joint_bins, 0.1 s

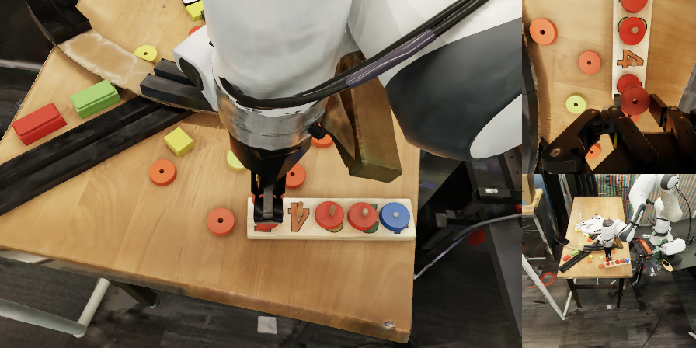R joints 15 16 4 -129 -3 146 21, 513 177 84, -1 0 -100, 0 100 0, 35. Camera 519 388 544, 0 -46 -89, -100 -1 0

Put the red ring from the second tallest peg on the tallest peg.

128 130 128 128 128 129 128 61
